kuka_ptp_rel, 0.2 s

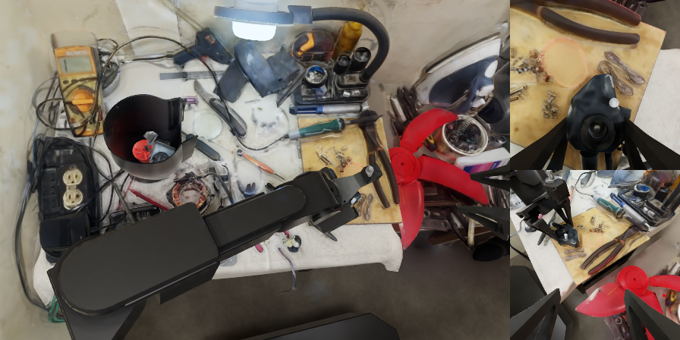R joints -47 80 42 -122 -88 8 48, 489 -260 159, 53 56 -64, 73 -69 0, 65. L joints 87 -18 -102 93 87 -2 -46, 551 -73 33, 10 -51 -85, -98 -22 1, 54. Torso joints 200. Base. Camera 396 176 716, 34 -14 -93, -22 -97 7

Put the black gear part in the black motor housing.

R: GRIP(65.7)
L: PTP_REL {A1 3.03, A2 0.08, A3 1.78, A4 -0.02, A5 3.24, A6 -0.42, A7 -2.85}
L: GRIP(44.7)
